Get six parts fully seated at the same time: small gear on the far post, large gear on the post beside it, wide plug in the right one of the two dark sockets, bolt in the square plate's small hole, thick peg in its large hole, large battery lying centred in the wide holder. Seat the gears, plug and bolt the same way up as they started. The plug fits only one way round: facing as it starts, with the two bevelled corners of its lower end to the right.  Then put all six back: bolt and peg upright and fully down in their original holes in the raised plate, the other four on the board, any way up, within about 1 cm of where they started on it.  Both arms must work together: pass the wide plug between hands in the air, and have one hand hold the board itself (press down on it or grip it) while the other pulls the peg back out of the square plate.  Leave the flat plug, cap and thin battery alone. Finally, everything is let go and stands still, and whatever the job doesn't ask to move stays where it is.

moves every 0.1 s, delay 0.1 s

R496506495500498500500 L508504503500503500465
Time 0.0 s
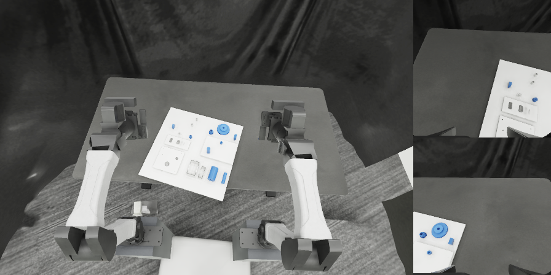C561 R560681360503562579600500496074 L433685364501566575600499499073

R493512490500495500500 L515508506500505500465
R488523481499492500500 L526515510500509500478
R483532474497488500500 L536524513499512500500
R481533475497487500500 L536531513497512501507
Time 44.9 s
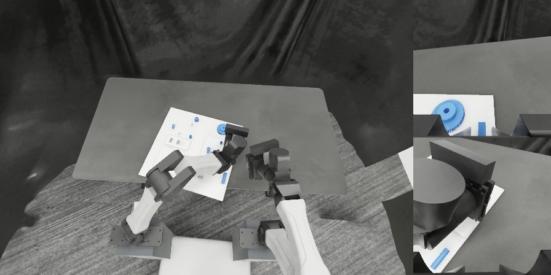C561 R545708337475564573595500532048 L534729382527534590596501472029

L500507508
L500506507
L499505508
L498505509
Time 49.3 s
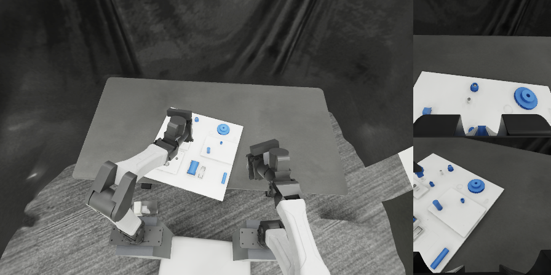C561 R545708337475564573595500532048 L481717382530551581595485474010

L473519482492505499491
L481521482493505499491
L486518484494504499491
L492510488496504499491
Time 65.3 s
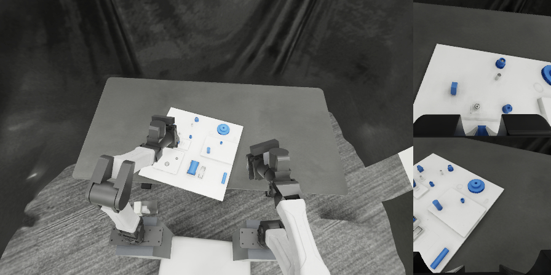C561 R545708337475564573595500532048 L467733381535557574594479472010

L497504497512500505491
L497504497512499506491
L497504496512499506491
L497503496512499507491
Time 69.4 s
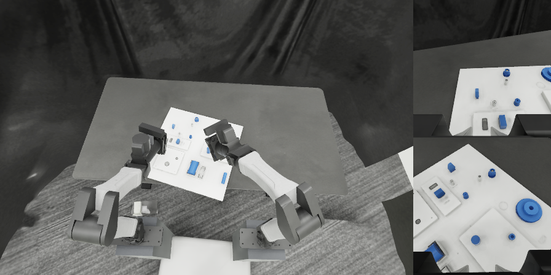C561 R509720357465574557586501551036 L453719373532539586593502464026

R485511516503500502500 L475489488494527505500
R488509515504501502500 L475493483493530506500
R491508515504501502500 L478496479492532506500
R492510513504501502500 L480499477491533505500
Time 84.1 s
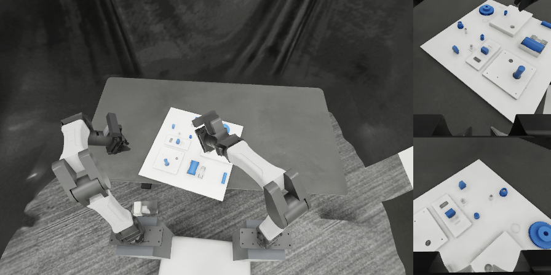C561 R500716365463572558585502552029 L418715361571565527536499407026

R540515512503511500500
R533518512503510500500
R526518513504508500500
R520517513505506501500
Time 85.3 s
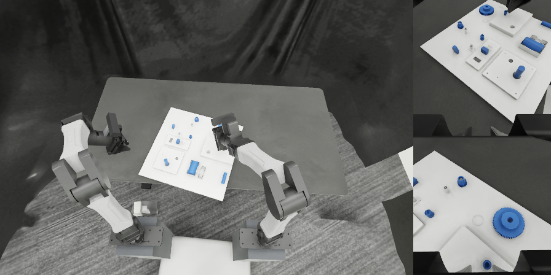C561 R515729373472571564592502538029 L418715361571565527536499407026

R505512504
R505513505
R505512504
R506509502
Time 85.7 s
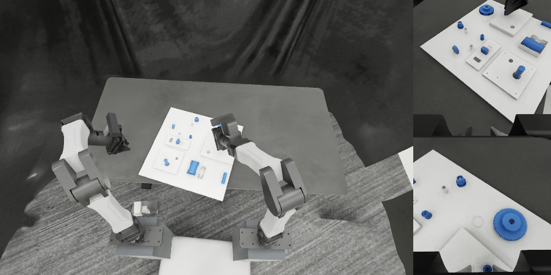C561 R515732375472571565592502538029 L418715361571565527536499407026

R506506501
R506504501
R506504500
R507505500
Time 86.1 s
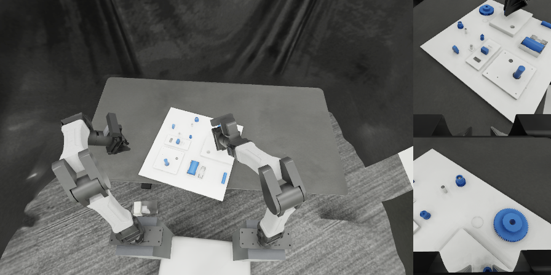C561 R515732375472571565592502538029 L418715361571565527536499407026

R506504500
R505502501
R502500501
hold
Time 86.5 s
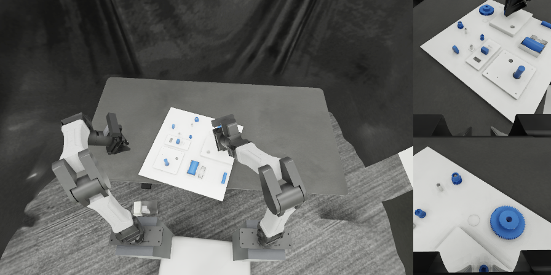C561 R516733375473571565593501537029 L418715361571565527536499407026

hold
hold
hold
R500501499499499500471
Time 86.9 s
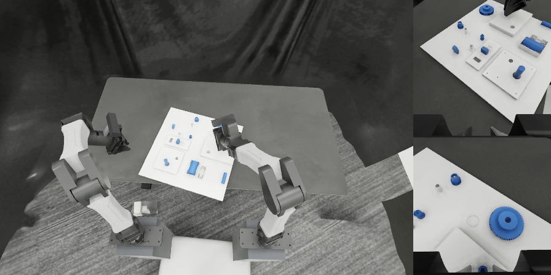C561 R516733375474570566593501537029 L418715361571565527536499407026

R500501499499499500471
R500501499499499500484
R500501499499500500491
R500501499499500500491
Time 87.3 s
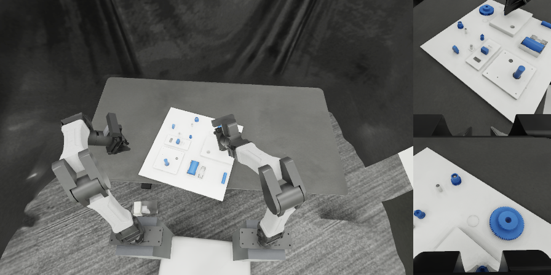C561 R516733375473570566593501537010 L418715361571565527536499407026

R500501500499500500491
R500493499
R500485499
R499475499
R498467499501501500491
R488455495
R477445491
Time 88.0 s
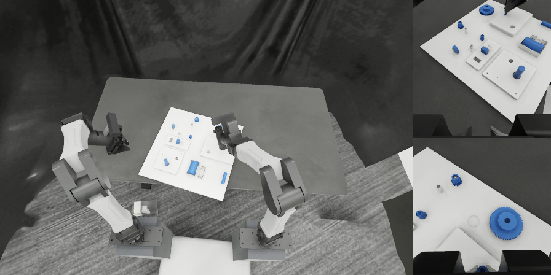C561 R517730375474572564593500537010 L418715361571565527536499407026

R465442488501498501491
R457445484500496501491
R457462481496494499491
R461479478493492496491
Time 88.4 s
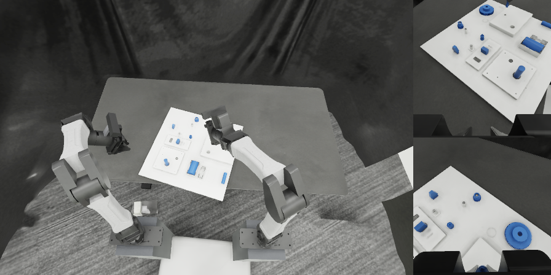C561 R505715373470571564591500542010 L418715361571565527536499407026

R462491477491490495491
R462501478489489493491
R461506477489488492491
R461504477489487493491
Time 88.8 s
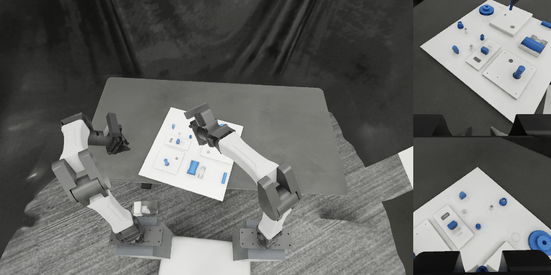C561 R491711368466575556585499552010 L418715361571565527536499407026

R462507478491487494491
R463512479491487495491
R466517480492487495491
R469523482492488496491
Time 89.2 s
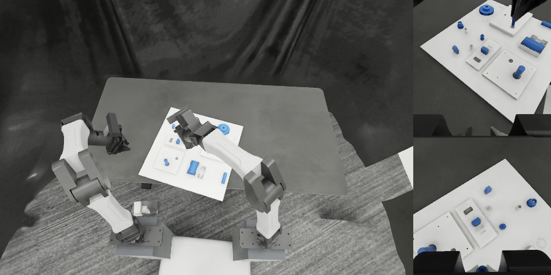C561 R479715363465582546578498563010 L418715361571565527536499407026

R474522485494490497491
R478519488495492498491
R480513491497493499491
R484504495499495501491
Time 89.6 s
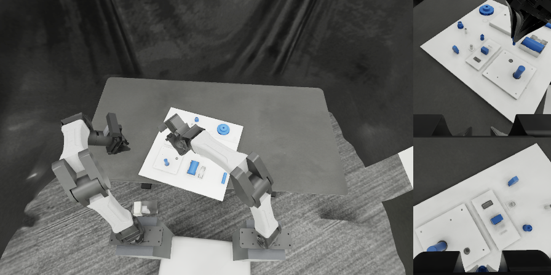C561 R473724359466587536572499570010 L418715361571565527536499407026

R485502495500496501491
R486501496500497502491
R485503497500497502491
R485504497500497502491
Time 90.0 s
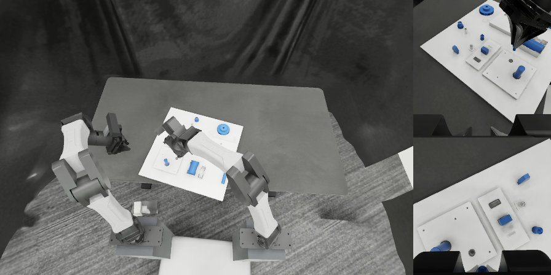C561 R471727358466588534570499572010 L418715361571565527536499407026

R486501498501497502491
R485499499501498503491
R485499499502498504491
R485501499502498504491
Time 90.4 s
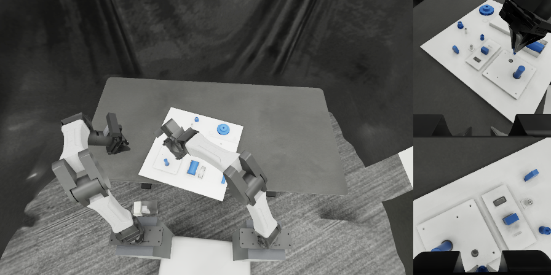C561 R470729357467589532569499572010 L418715361571565527536499407026

R486501499502498503491
R489502498501499503491
R491502497
R493502498
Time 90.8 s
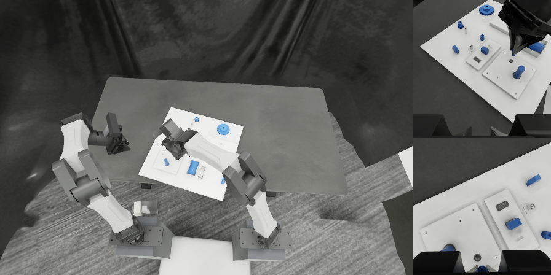C561 R468729357465588533568499573010 L418715361571565527536499407026

R493502497
R493502497
R494502497
R496502497
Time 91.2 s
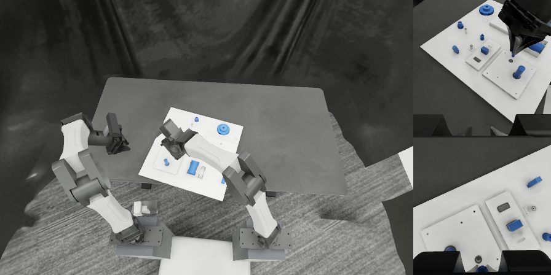C561 R467729357464587534568500573010 L418715361571565527536499407026

R498501498
hold
hold
hold
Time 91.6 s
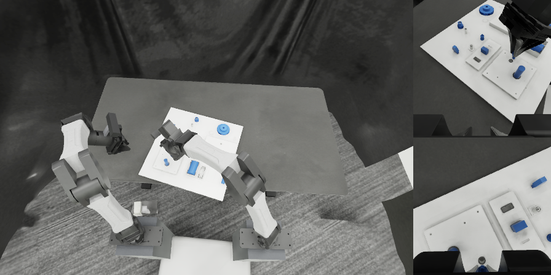C561 R466730356464587533568500574010 L418715361571565527536499407026

R501503501499500499491
R501506501
R501509502498500499491
R501509502498501499491
R499507503
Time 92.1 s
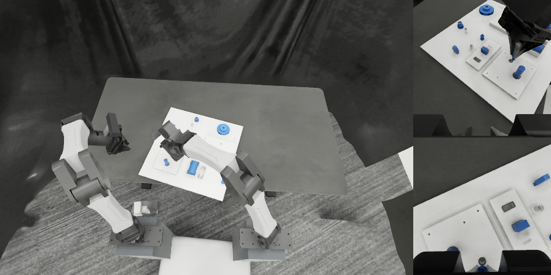C561 R466731356464588532568501574010 L418715361571565527536499407026

R498508503
R497508504
R497507504
R498506503497500498491
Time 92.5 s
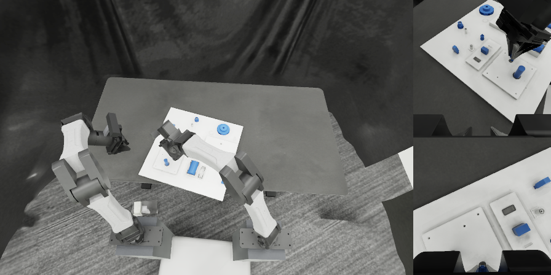C561 R465732357464587533568501573009 L418715361571565527536499407026

R499505502497500498491
R500502500499500500491
R500502500502500502491
R501502499504500505491
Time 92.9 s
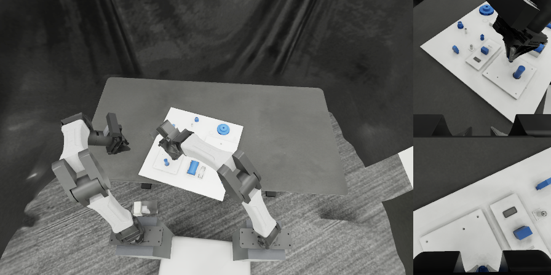C561 R464733358464588532568501573009 L418715361571565527536499407026

R502502499506500507491
R502502499507500507491
R502502499506500507491
R503501499506500507491
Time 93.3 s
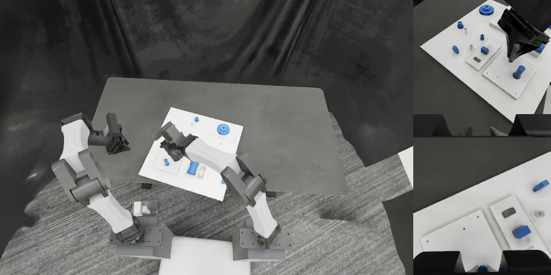C561 R465733358458583537568501573009 L418715361571565527536499407026

R503501499507500507491
R503501498507500507491
R503500498507500507491
R504501498505500505491
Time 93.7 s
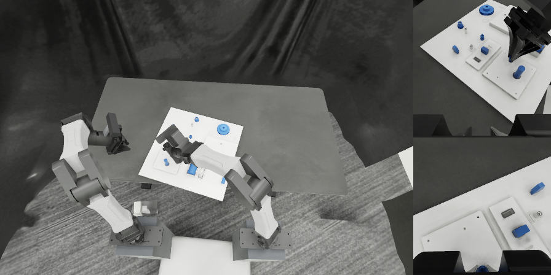C561 R465734357452576543568501573009 L418715361571565527536499407026

R504501498503500504491
R503501498
R503501498
R503501498
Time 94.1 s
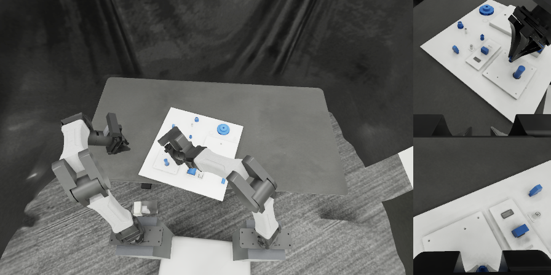C561 R465734357449572546568501573009 L418715361571565527536499407026

R503501498
R503501497
R503501497
R502501497
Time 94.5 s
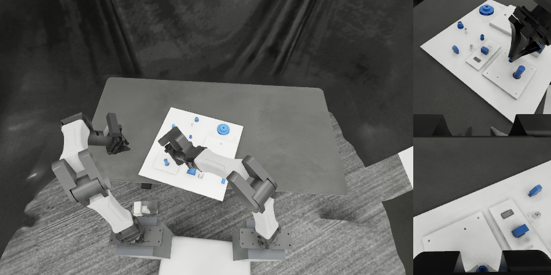C561 R465734357448572547568501573009 L418715361571565527536499407026

R503501497
R502501497
R502501497
R502501497
R502501497
R502501497
R502501498499500499518
R502501498499500499518
R502501498499500499517
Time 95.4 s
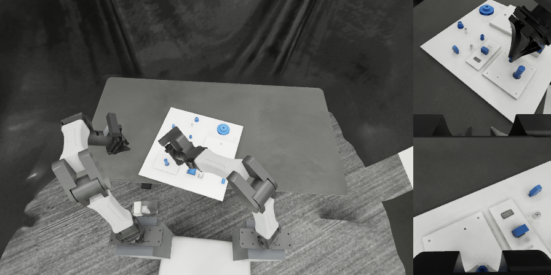C561 R466734356448572546568502574019 L418715361571565527536499407026

R499496503
R497494504
R497494504
R498494504
